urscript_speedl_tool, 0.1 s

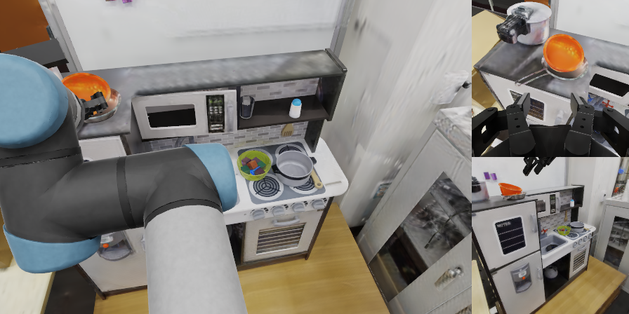R -283 328 405, -35 63 70, 87 -6 49, 52. Camera 815, 1 72 69, 100 -1 0

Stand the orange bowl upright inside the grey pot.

speedl(in_tool([0.148, 0.017, 0.213, 0.14, 0.36, -0.43]), a=5)
rq_move(135)
